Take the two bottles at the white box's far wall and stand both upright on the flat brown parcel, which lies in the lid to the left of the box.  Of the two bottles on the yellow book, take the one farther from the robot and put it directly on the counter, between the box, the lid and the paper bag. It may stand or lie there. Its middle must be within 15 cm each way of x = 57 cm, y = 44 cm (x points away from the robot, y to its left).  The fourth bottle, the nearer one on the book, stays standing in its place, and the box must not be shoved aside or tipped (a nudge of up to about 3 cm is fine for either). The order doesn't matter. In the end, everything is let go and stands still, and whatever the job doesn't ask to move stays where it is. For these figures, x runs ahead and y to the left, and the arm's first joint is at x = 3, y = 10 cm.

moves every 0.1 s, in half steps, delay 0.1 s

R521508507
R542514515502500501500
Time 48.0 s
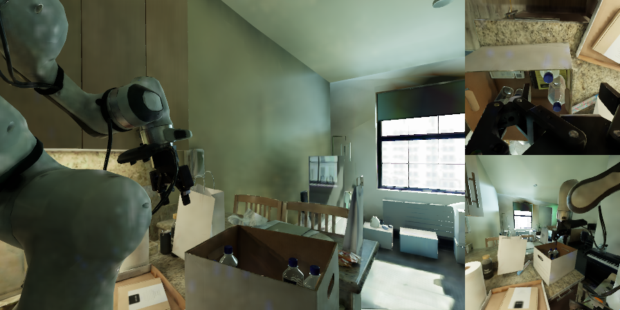C499 R463534405521598507421512560088e417448286

R582526531504498500500
R617536543507496499500
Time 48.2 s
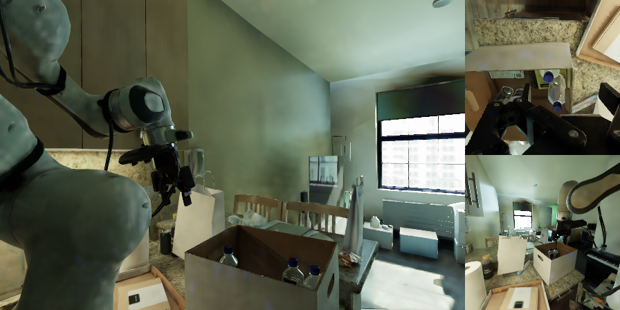C499 R465536406520597509422511561088e418446288

R651548554507492499487
R669556562509490500487
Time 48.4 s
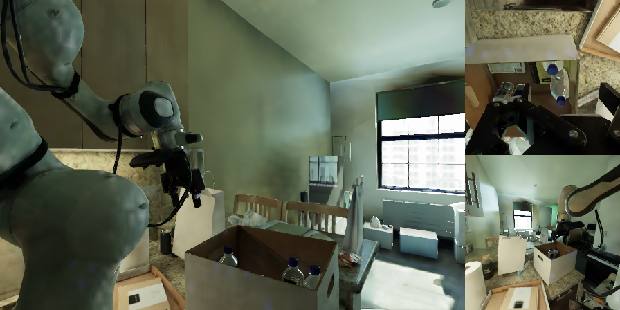C499 R475538409521597512421509561086e420443294

R679562566509490500477
R681564572510488502487
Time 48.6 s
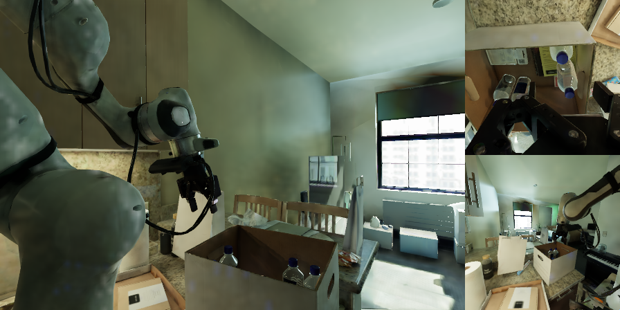C499 R484541412521597515420508560075e423440300

R680564578510488502479
R683564582511488501487
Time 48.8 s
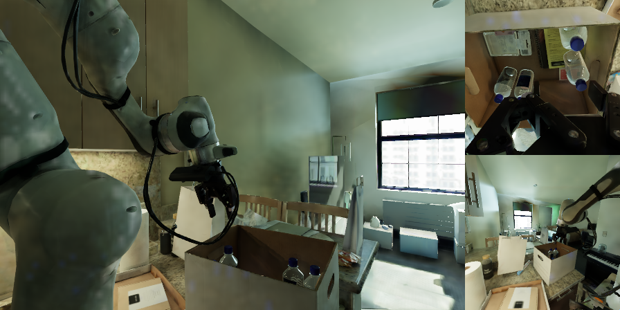C499 R499547417520596520419504558062e432436312

R684570584511488501489
R685574587509488500500
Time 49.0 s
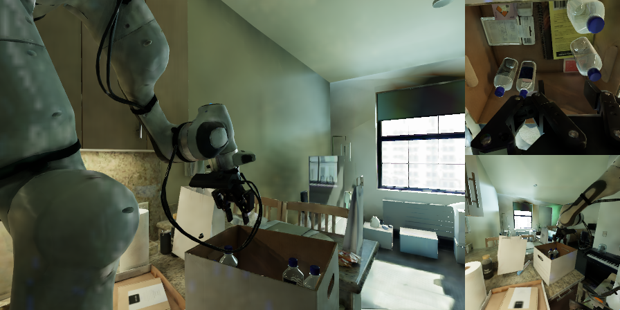C499 R508550421519595523418503557054e439435319

R682582588509490500500
R678588591508492502500
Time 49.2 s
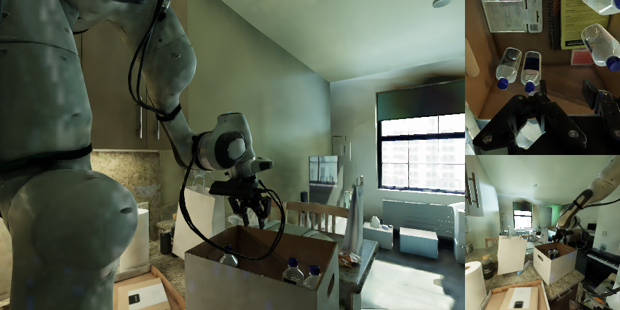C499 R521555425519595526417502556051e449435329

R660596587504494500500
R644600584
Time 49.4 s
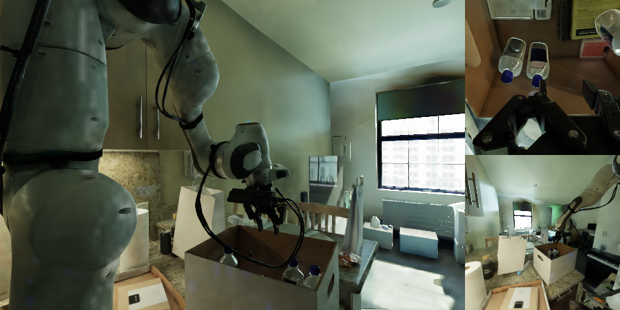C499 R535563431518594528416500554051e461438341

R607594573
R579586563
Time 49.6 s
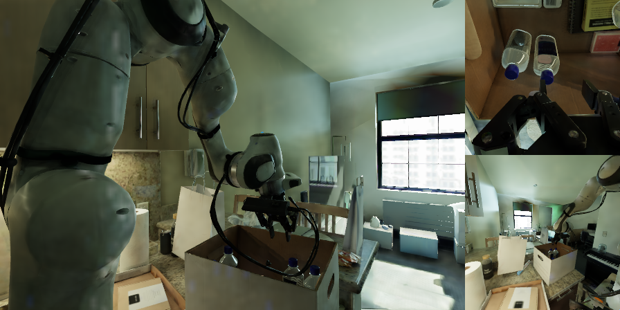C499 R542568435518594527416500554051e467441347

R550556545
R532526530
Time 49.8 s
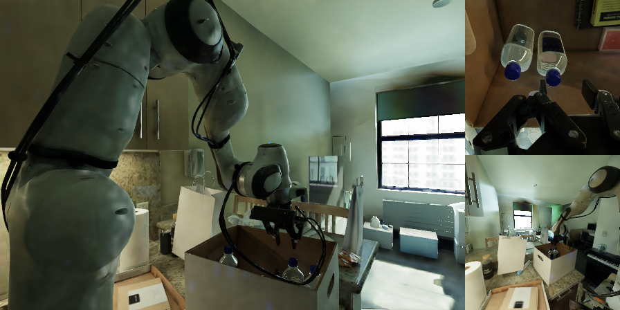C499 R547577439518595527416500554051e474446353

R524504520
R517490515
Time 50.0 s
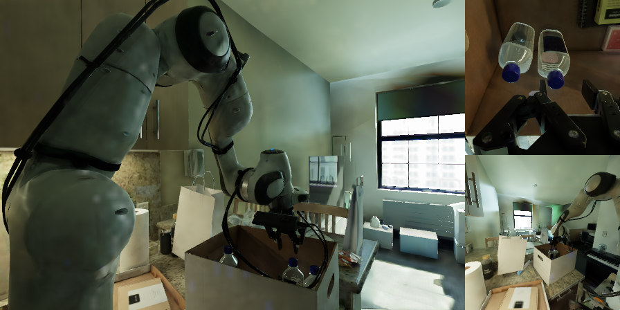C499 R548579440518595527416500554051e476448355

R515488511
R512490508
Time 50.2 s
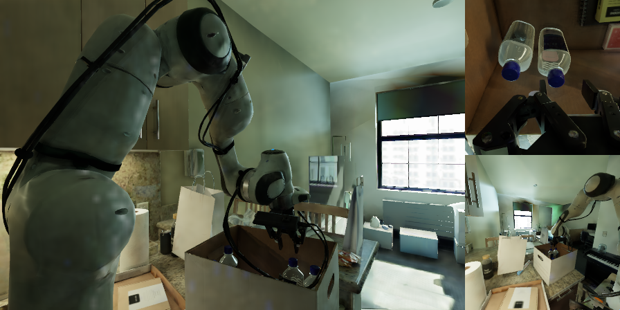C499 R548578441518594528416500554051e476448356

R510492507
R505496503
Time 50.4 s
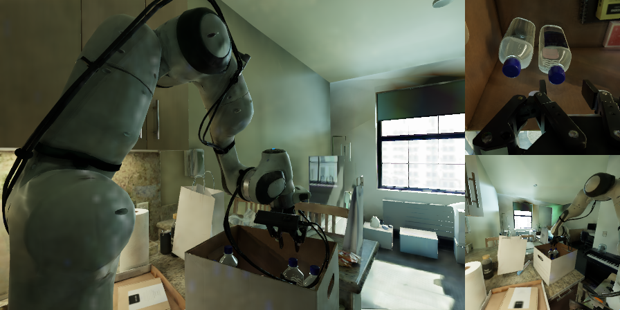C499 R549578441518594528415500553051e476448355

hold
hold
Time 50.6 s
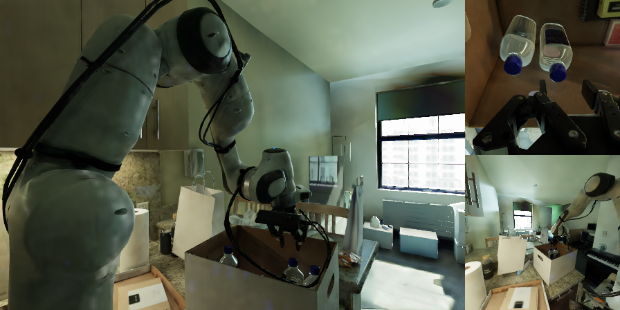C499 R550577441518594529415500553051e476448355

hold
hold
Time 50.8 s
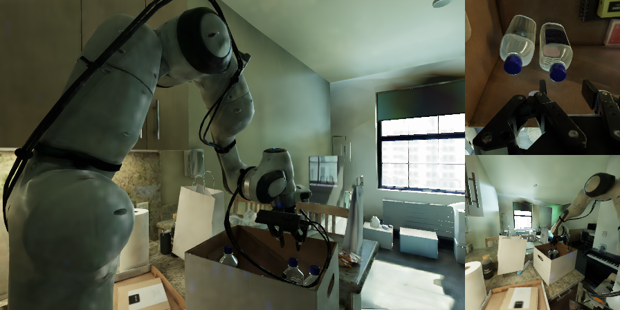C499 R550577441518594529415500553051e476448355

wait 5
R507526508
R512550517
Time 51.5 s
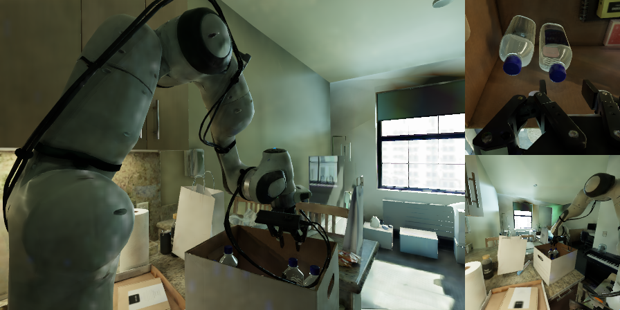C499 R550578441518594529415500553051e477449356

R518570524
R522580530
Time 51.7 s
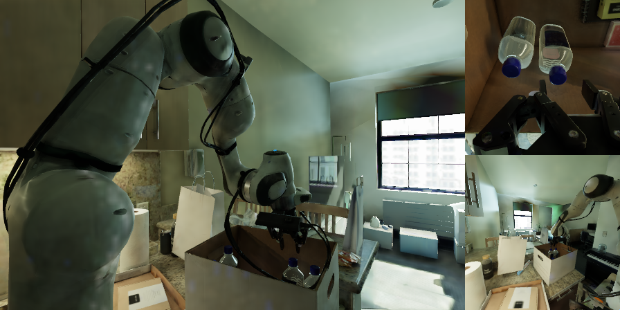C499 R550581442518594528415500553051e478451358

R522574528
R521560527
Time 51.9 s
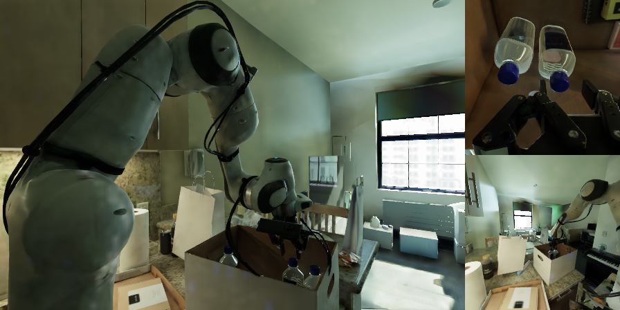C499 R551588443517594528415500553051e481454361

R515536520
R511516514
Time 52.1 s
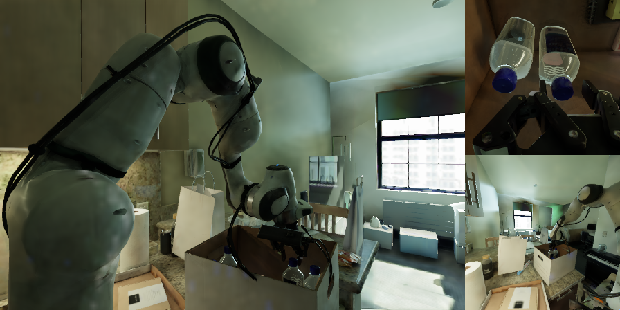C499 R552591444517594528415500553051e483456363

R508502510
R506496507
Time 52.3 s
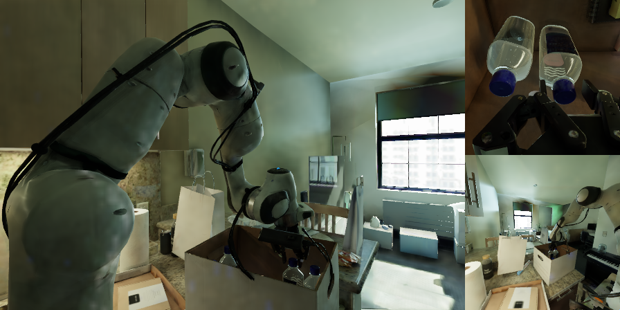C499 R552593445517594528415500553051e484458364

R504496506
R503496503
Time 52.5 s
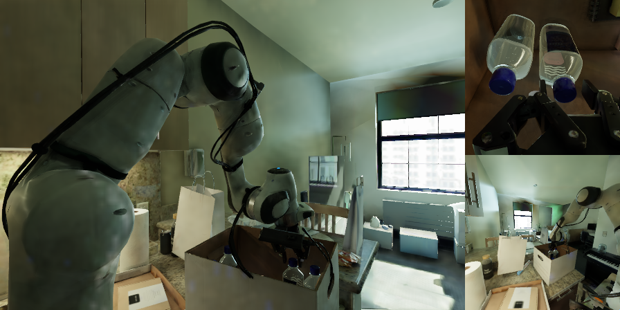C499 R553592446518594528415500553051e484458364

hold
hold
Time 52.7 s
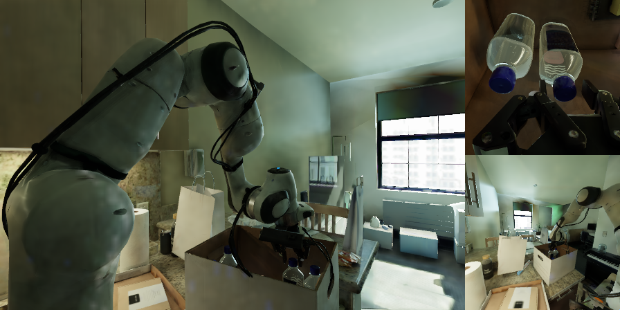C499 R553592446518594528415500553051e484458364

R500500500500500500460
R500500500500500500460
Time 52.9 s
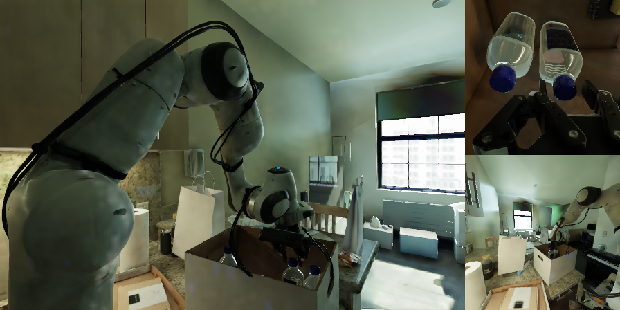C499 R553592446518594529415500553049e484458364

R500500500500500500460
R500500500500500500461
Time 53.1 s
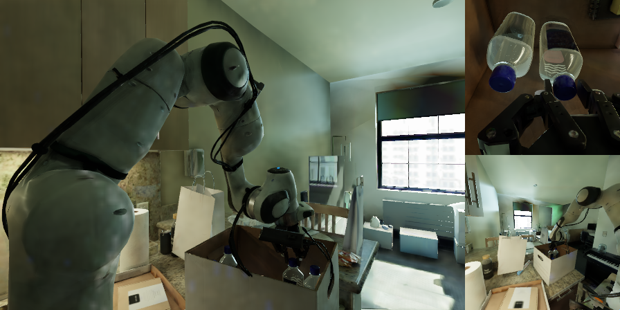C499 R553592446518594529415500553034e484458364

R500500500500500500470
R500500500500500500470
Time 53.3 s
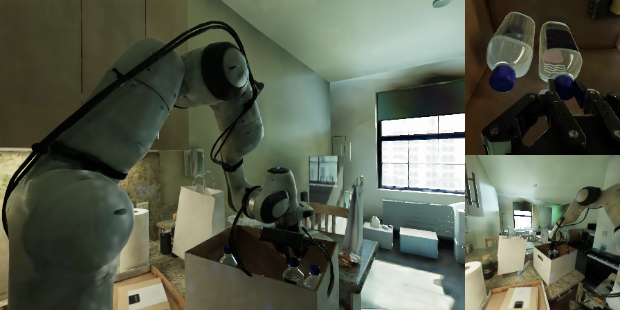C499 R553592446518594529415500553029e484458364

R500500500500500500470
R489484491
R480466482
R470430473
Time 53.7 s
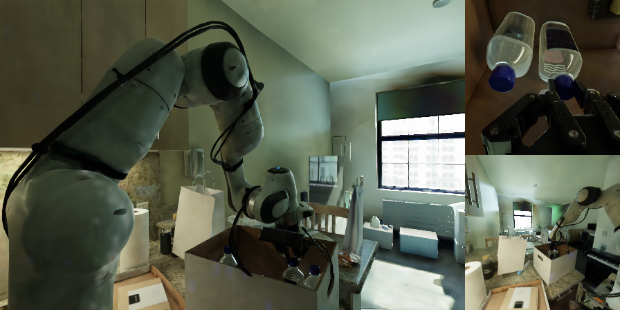C499 R553592446518594529415500553029e484457363

R462396463
R455354455
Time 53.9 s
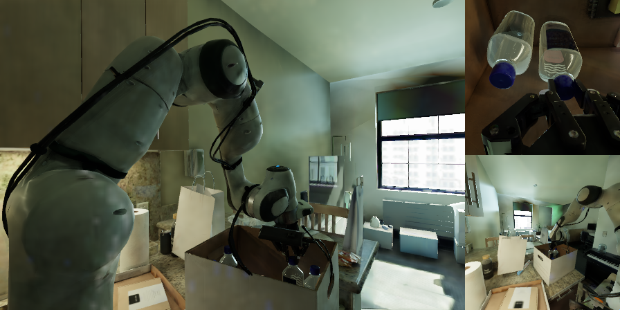C499 R553589446519594529415500553029e483456362

R448326450
R448308450
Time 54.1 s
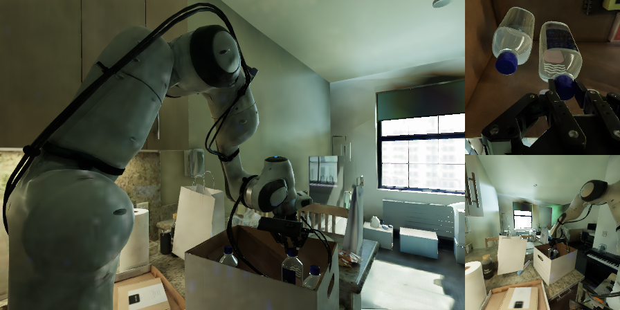C499 R551580445519593530415500552029e479451358

R453302450
R446306455497506503490
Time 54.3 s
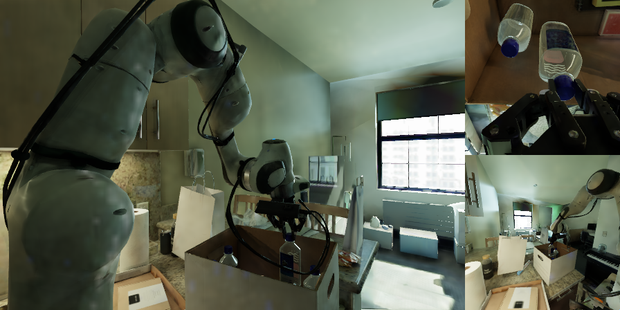C499 R549566445519593531414500551029e472445352

R441312462495508502490
R411332473495512502490
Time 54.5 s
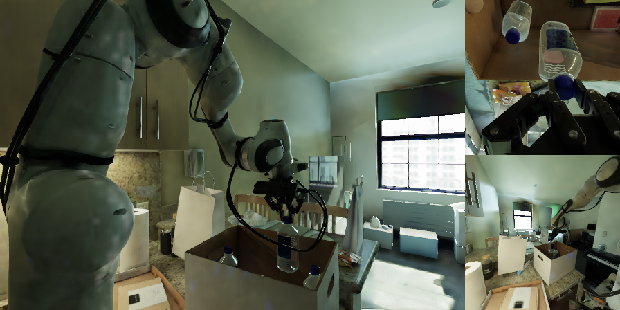C499 R547547443518593532414500551029e464439343

R386348485495514502490
R355378499495516502490
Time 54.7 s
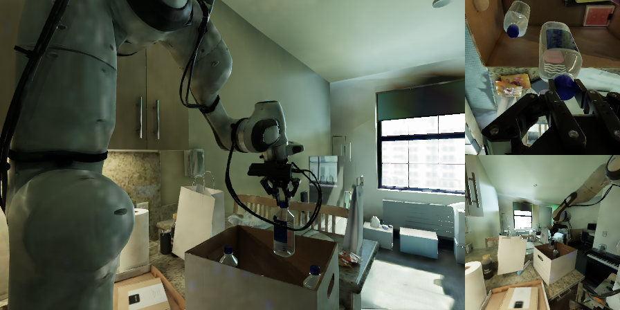C499 R543538443519593531415500552029e459437338

R335402504495520502490
R322432504495522502490
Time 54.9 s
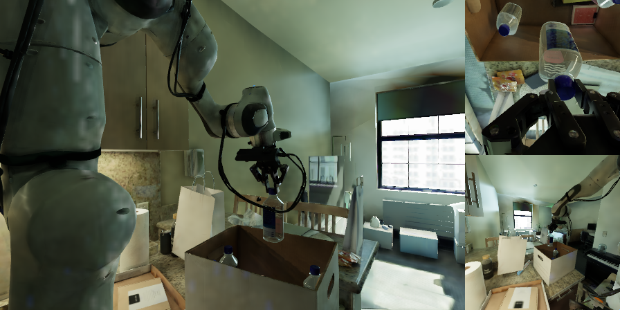C499 R530526446519593530416499555029e451435332

R318454503495524502490
R319474501496524500490
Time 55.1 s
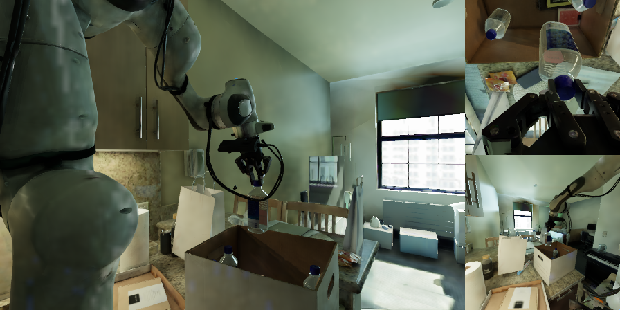C499 R519522449519594530418499557029e447435330

R321486502496526498490
R323494502496528498490
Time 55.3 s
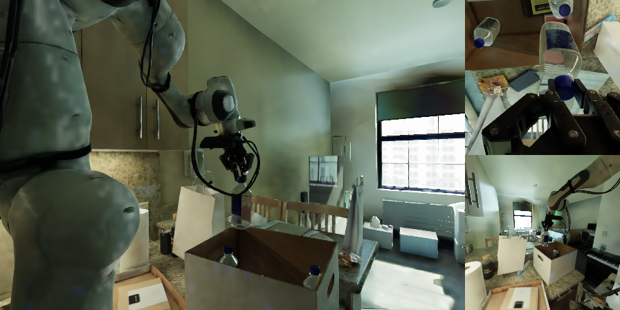C499 R502519452520594528421498561029e442434327

R325498503496528498490
R329500503496528498490
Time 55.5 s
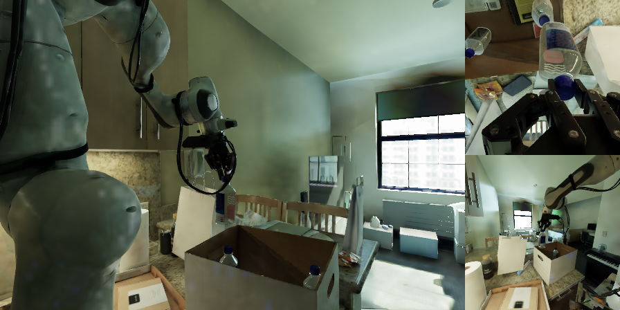C499 R487519455521594527424498565029e438434325

R333500505497528497490
R336498508497528497490
